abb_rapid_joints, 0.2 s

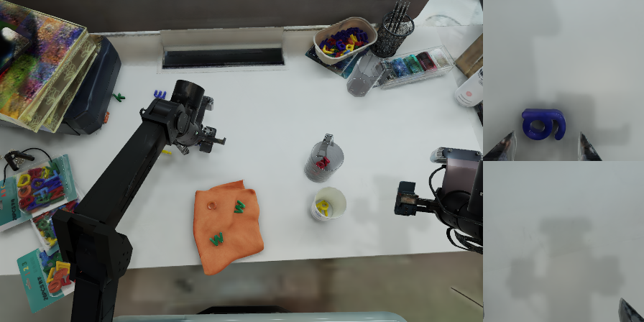R joints -11 70 64 -53 -1 -1, 298 -360 168, 49 -9 -87, -19 -98 0, 88. L joints -20 142 128 -59 -2 -2, 511 102 28, 27 -10 -96, -32 -95 1, 42. Camera 158 11 755, 37 -3 -93, -6 -100 0
T_ROB_R: MoveAbsJ [-11.3,69.6,64.3,-53.4,-1.1,-0.7], vmax, fine, tool0;
T_ROB_R: g_MoveTo 87.6;
T_ROB_L: MoveAbsJ [-19.5,141.9,128.5,-58.9,-1.6,-2.5], vmax, fine, tool0;
T_ROB_L: g_MoveTo 42.3;

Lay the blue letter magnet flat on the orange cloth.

T_ROB_R: g_MoveTo 87.3;
T_ROB_L: MoveAbsJ [-19.3,142.1,127.8,-57.7,-1.5,-2.5], vmax, fine, tool0;
T_ROB_L: g_MoveTo 43.2;
